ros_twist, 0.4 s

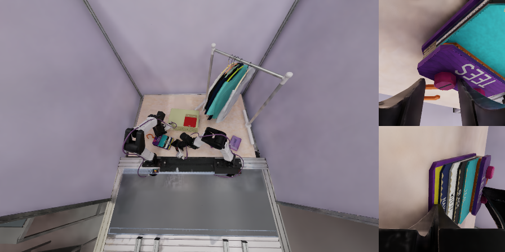R 153 170 17, -19 88 -44, 9 47 88, 0. L 236 305 58, 0 12 -99, -90 -43 -5, 41. Camera -164 -15 962, 47 3 -88, 1 -100 -3

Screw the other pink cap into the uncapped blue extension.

right_twist: {linear: {x: 0.001, y: 0.000, z: 0.000}, angular: {x: 0.00, y: 0.00, z: 0.00}}
right_gripper: {position: 0.000}
left_twist: {linear: {x: 0.005, y: 0.012, z: 0.001}, angular: {x: -0.07, y: -0.07, z: 1.34}}
left_gripper: {position: 0.042}
